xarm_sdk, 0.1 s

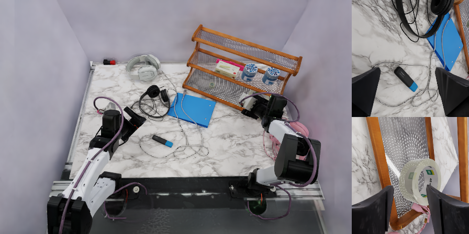R 391 -351 100, 81 26 -52, 58 -45 68, 51. L 268 216 123, 77 -23 -60, 32 -68 66, 89. Camera -167 45 956, 49 -1 -87, -1 -100 1
right.set_servo_cartesian([391.1, -350.6, 99.7, 127.7, -31.3, 86.2])
right.set_gripper_position(486)
left.set_servo_cartesian([268.3, 215.8, 123.0, 132.2, -26.9, 51.3])
left.set_gripper_position(850)

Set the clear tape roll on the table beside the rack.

right.set_servo_cartesian([394.3, -350.9, 103.1, 127.1, -31.5, 86.9])
right.set_gripper_position(482)
left.set_servo_cartesian([268.4, 215.7, 123.0, 132.2, -26.9, 51.3])
